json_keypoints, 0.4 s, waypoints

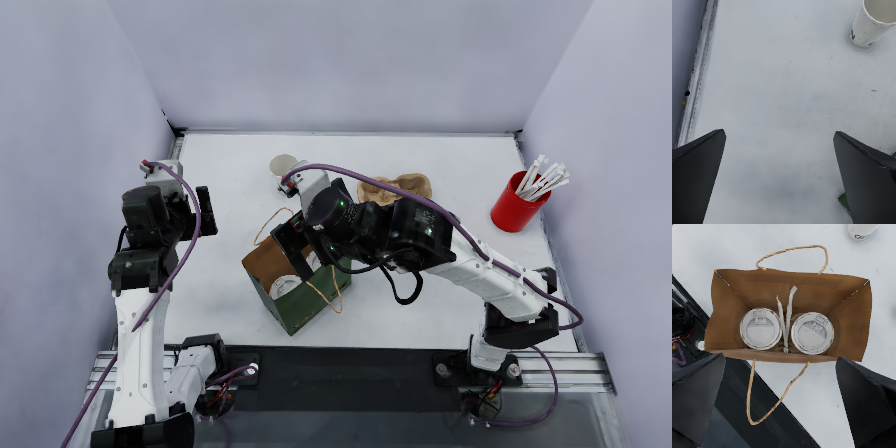R 148 65 376, 54 58 -61, 73 -69 -1, 92. L 262 338 276, 86 10 -50, 12 -99 0, 92. Camera -177 19 965, 52 1 -86, 0 -100 -1
{"right": {"points": [83.9, -4.1, 450.1, 107.8, 103.8, 377.2, 188.9, 26.9, 375.7]}, "left": {"points": [158.8, 326.1, 336.8, 268.3, 282.8, 276.4, 255.1, 393.6, 276.1]}}

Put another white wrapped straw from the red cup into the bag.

{"right": {"points": [85.1, 1.0, 449.2, 112.8, 107.3, 375.2, 192.3, 28.2, 376.3]}, "left": {"points": [158.8, 326.5, 336.1, 268.4, 282.4, 276.1, 255.5, 393.9, 275.5]}}
